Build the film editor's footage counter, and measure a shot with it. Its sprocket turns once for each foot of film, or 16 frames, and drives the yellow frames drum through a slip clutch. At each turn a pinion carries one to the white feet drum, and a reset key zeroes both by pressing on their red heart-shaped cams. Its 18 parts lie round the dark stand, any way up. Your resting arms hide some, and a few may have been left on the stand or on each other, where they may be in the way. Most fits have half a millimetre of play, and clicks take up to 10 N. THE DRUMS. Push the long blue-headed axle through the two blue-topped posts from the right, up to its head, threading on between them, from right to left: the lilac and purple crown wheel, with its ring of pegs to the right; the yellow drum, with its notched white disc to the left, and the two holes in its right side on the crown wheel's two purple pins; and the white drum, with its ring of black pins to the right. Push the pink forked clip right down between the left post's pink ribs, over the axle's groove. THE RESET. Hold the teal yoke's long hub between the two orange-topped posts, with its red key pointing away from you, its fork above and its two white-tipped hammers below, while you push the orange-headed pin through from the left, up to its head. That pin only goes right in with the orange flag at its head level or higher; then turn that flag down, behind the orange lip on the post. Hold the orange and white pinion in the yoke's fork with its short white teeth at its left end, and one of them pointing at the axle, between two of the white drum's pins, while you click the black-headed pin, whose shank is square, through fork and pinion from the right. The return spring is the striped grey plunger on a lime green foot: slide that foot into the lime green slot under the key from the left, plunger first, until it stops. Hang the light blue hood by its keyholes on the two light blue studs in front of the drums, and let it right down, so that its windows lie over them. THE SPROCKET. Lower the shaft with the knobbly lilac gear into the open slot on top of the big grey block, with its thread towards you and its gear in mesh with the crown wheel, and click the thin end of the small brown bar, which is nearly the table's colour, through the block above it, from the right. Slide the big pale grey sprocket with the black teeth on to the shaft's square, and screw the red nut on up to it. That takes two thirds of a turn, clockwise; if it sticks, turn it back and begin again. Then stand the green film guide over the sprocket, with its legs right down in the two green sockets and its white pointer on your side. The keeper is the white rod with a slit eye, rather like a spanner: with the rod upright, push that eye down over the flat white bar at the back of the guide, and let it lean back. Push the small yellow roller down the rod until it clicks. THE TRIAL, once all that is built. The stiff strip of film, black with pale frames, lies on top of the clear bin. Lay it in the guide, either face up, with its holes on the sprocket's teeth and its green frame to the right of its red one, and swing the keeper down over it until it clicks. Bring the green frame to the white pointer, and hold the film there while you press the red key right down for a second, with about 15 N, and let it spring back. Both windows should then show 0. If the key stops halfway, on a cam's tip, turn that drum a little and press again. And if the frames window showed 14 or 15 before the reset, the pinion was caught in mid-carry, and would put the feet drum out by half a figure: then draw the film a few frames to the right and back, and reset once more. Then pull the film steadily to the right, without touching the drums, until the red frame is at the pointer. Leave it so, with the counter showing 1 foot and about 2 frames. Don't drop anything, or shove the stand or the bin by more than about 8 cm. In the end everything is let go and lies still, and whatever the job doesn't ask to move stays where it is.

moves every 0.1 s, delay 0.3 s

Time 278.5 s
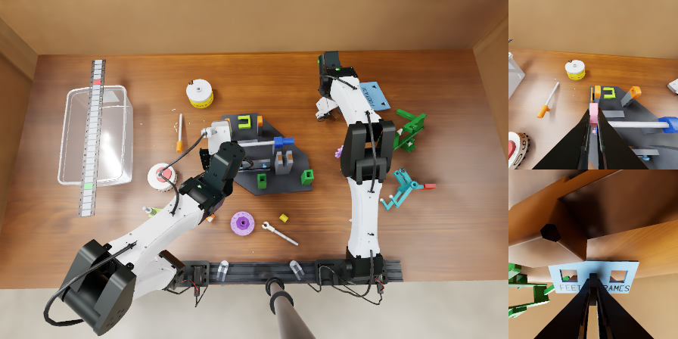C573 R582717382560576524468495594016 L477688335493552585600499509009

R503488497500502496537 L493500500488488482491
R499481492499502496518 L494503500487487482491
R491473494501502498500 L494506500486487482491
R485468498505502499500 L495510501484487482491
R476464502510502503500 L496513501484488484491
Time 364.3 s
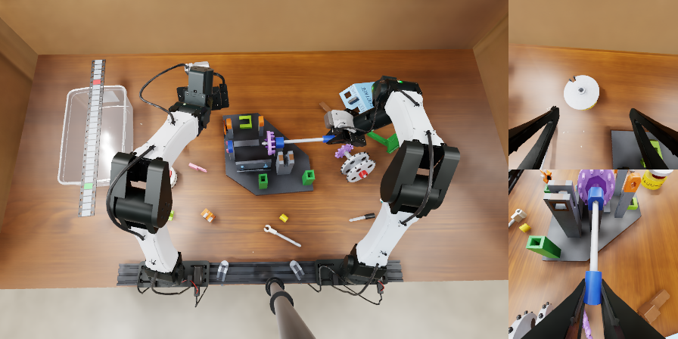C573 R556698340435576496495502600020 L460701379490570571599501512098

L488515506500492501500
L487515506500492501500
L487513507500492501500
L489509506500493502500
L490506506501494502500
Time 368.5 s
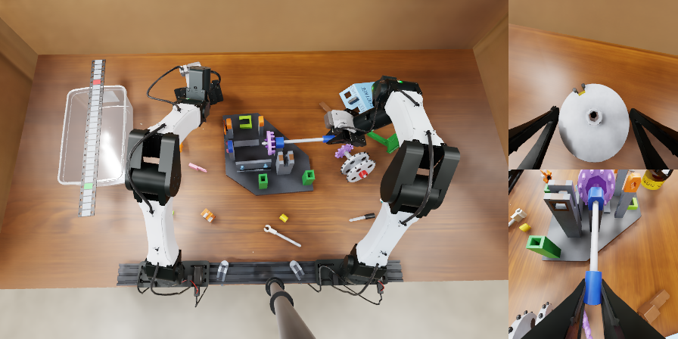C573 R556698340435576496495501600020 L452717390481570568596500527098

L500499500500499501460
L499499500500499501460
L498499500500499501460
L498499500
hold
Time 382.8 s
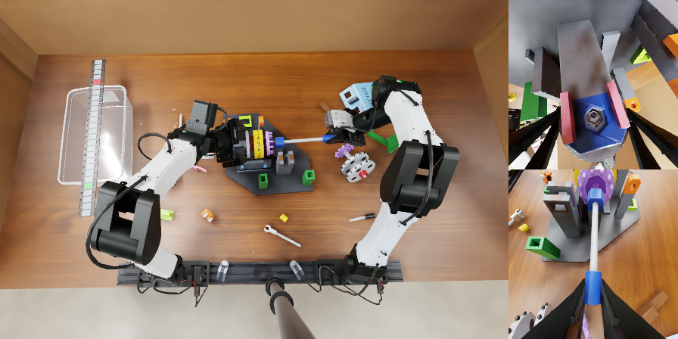C573 R556697340435576496495501600020 L500701333569569521493477597085

L499501501
L499501501
L499501501
L499501501
L498501501
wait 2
R500501500
R498501500
R496501500
R495501500
R494501500
R492501500
R491501499
R489501499
R488501499500501500500
R487501499
R485500499500500501500
R483498500501500502500
R482498500
R481498499501499503500
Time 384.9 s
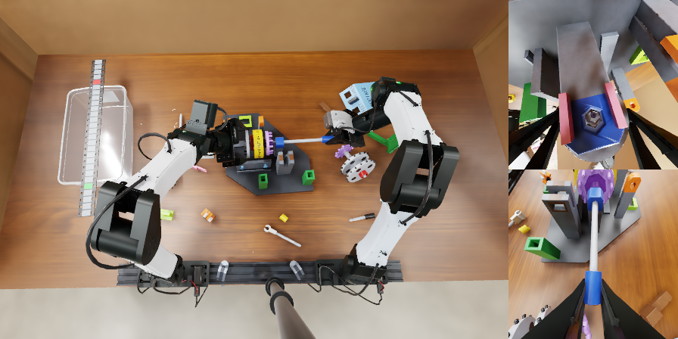C573 R555698340434575496496502600020 L500701333568570522493477597085

R482497499
R483496499
R483496500
R483496500
R483496499
R483496499
R483496499
R484496499
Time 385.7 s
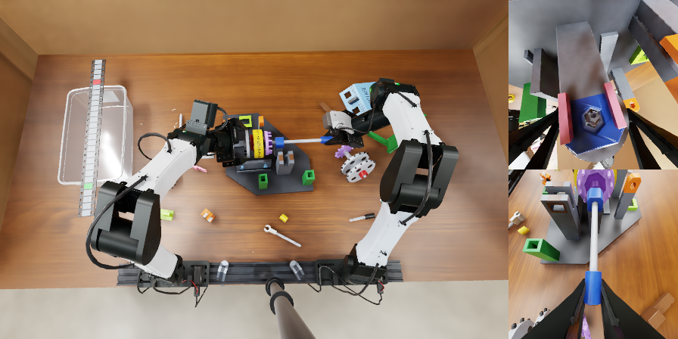C573 R555699340433574496496502600020 L500701333568569522493476597085

R485496499
R488496499
R500497500
R506497501
R506497501
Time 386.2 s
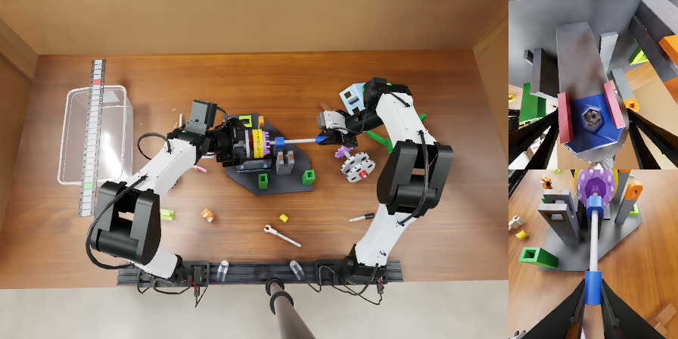C573 R550699339433574495495502600020 L500701333569569522492477597085

R505498501
R504498500
R504498500
R504498500
R503498501
R502499500
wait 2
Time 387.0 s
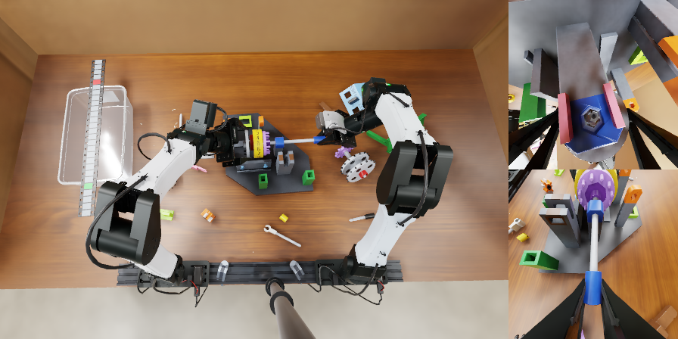C573 R550698339432573495495502600020 L500701333568569522492477597085

R500500500 L503500499
R499499500 L505500498499500500490
R498500500500500501500 L506500499
R498500500 L508500499
R497501500 L510499499
R496501500499500502500 L511499499
R495501500 L512499500
R494501500499501503500 L513499500
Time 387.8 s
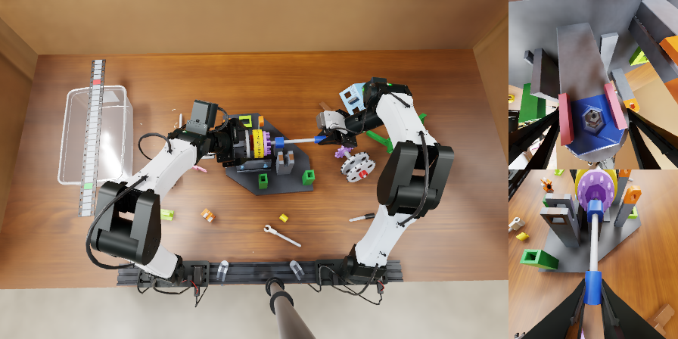C573 R550698339432573496495501600020 L500701333568570522492477597085

R494501500498501503500 L514499500
R493501500498501503500 L515499500
R493500500498501502500 L516499500
R492501500498501502500 L517499500
R492501500498501502500 L516499500
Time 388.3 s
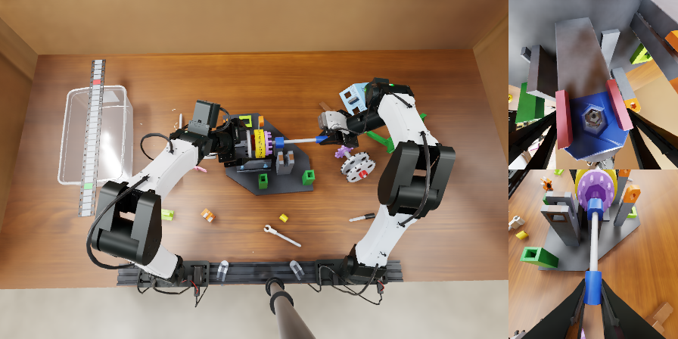C573 R551698339432573496495500600020 L501701333568570523492477597085

R493500500498501502500 L516499500
R493500500 L514499501
R493500500 L512499501
R493500500 L512499501
R493500500 L512499501
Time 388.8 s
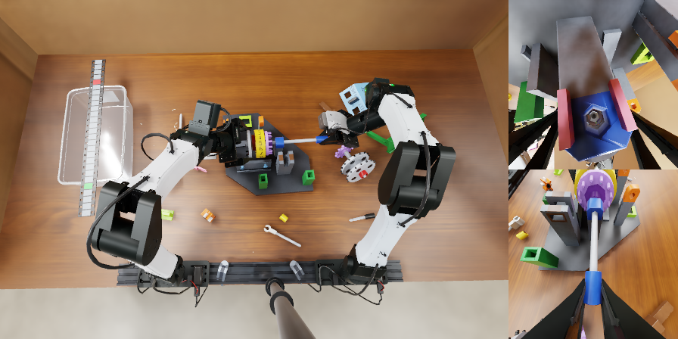C573 R551698339432573496496501600020 L501701333567570523491478597085

R493500500 L512499501
R493500500 L512499501
R493500500 L512499501
R493500500 L512499501
R493500500 L513499501
R493500500 L513499501
R493500500 L512499501
R493500500 L512499501
R493500500 L512499501
R493500500 L512499501
R493500500 L512499501
R493500500 L513498501501502499508
R493500500 L513497500501503498500
R493500500 L514496499501503498500
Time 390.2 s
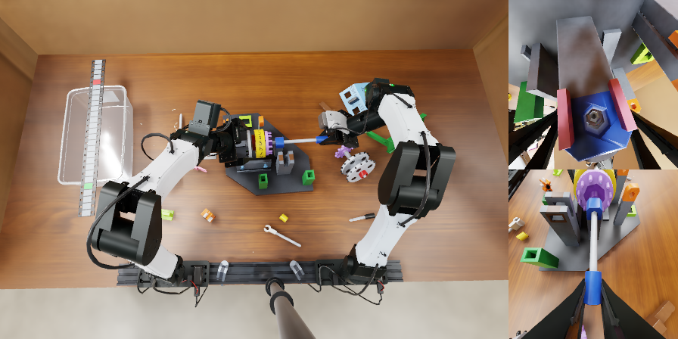C573 R551698339432573496496502600020 L501701333567570523491478597085

R496500500 L511494498501503497500
R504502500 L508494497500502497500
R506502500 L508495496500502497500
R506502500 L507496497500502497500
R506502500 L506497497500502497500
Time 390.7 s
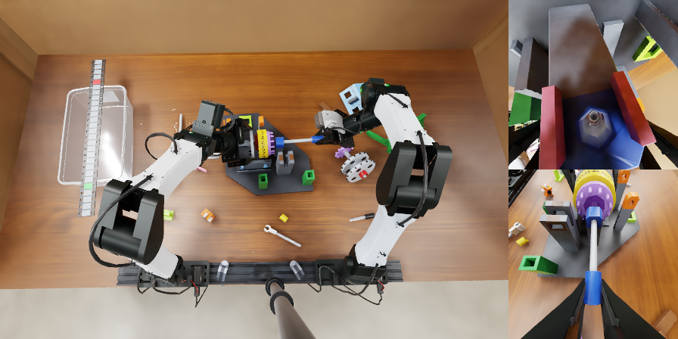C573 R548698339430571496496502600020 L503702333567570523492476597085

R505502500 L505497498500502497500
R505502500 L504496499499502497500
R504502500 L503496500499502497500
R504502500 L503494500499502497500
R503502500 L503493499
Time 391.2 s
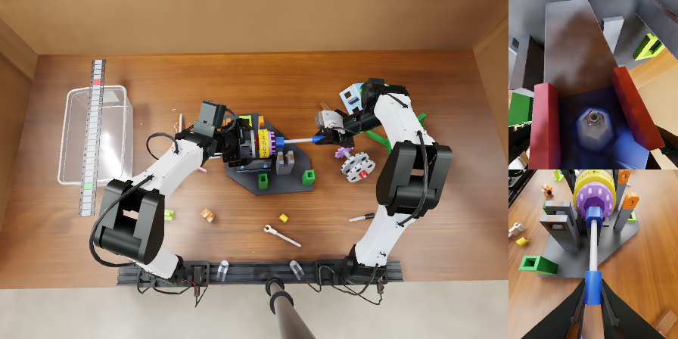C573 R548698339430571496496502600020 L504702333568570523492476597085

R503502500 L503492499
R503502500 L504493498
R503502500 L505493497
R503502500 L504494497
R503502500 L504495497
R503502500 L504495497
R503502500 L504495498
R503502500 L503495498
R503502500 L504495498
R503502500 L504495498
R503502500 L503495498
R502501500 L503495498
R502501500 L503495498
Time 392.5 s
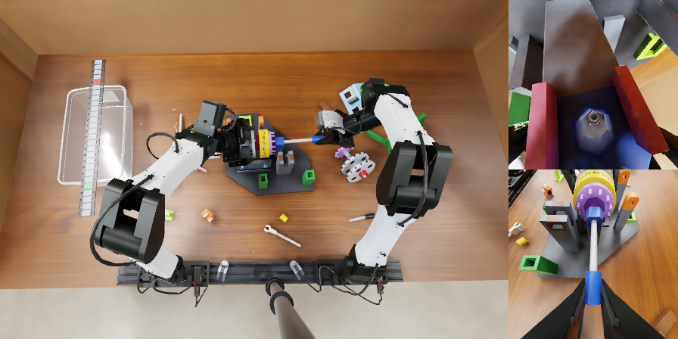C573 R548698339430571496495501600020 L504702333568570522492476597085

R502501500 L503495498
R502501500 L503495498
R502501500 L503495498
R502501500 L503495499
R502501500 L503495499
R502501500 L503496499
L503496499
L502496499
L502496499
L502496499
L502497499
L502497499
L502497499
L502497499
L502497499
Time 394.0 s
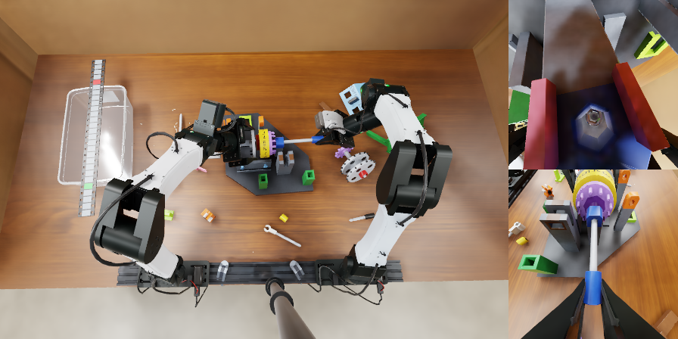C573 R548698339429571495495502600020 L504701333568570522492477597085

L502497499
L502498499
L502498499
L502498499
L502498499
L502498499501501499514
L502498499501501500513
L497504501501498503507
R497499501 L490510506502495507500
R497499501 L490511506502495507500
R497499501 L490510506502495507500
R497499501 L490510505501495507500
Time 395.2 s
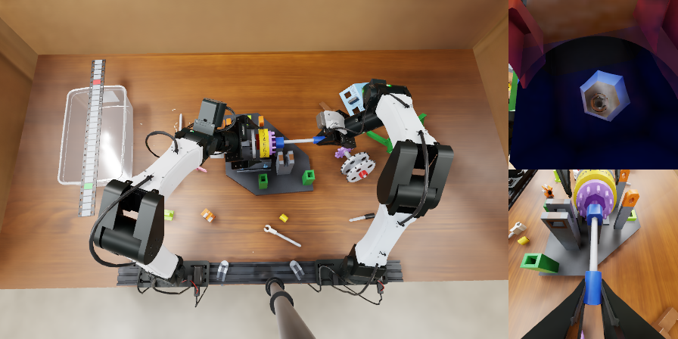C573 R549698339429571495496503600020 L507698331574564518496479598097

R497499501 L491510505501495507500
R497499501 L484504500500496506500
R498499501 L478498494499498505500
L472493491498499506500
L469491493499499506500
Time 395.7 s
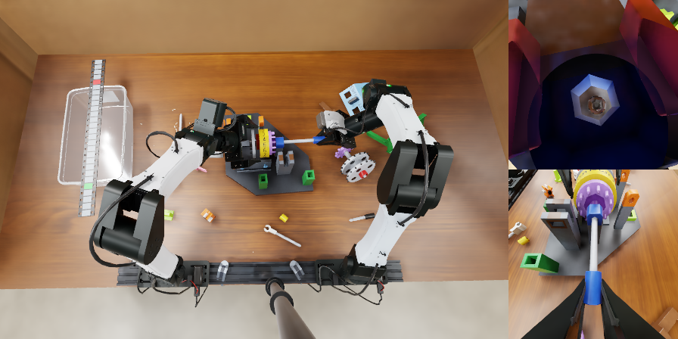C573 R549698339429571495496503600020 L507699332572566520494477597097

L465495494499499511500
L463496496500499516500
L461494501502499521500
L459491505505499524500
L456493505505499526500
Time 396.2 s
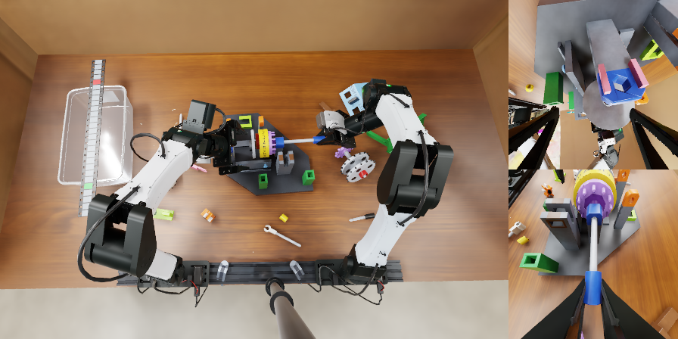C573 R549698339429571496496502600020 L497697325566574515496484599098

L454496504504499528500
L453498505503499528500
L453498505503499529500
L453500504503499529500
L453501502502499529500
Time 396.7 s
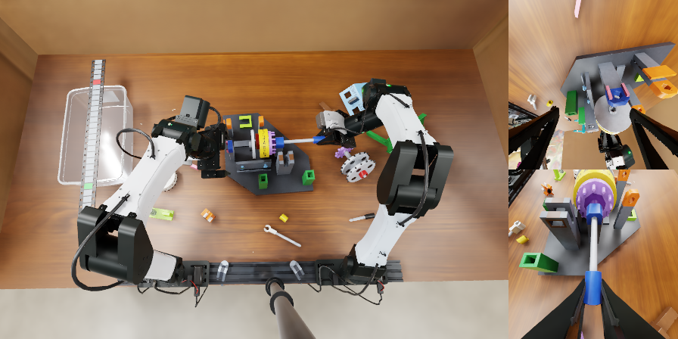C573 R549698339430571496496502600020 L484696321542590512501487599098

L453503501502499529500
L452503501501499529500
L451505499501498530500
L451508497500498530500
L451513494498498531500
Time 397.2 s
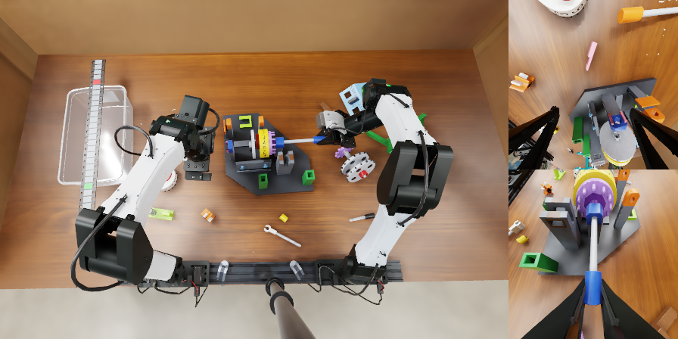C573 R549698339430571496496502600020 L468699320508599512506488599098

L451517489496499532500
L452520488495499531500
L456520488494499529500
L464517492495500524500
L469516492495500521500
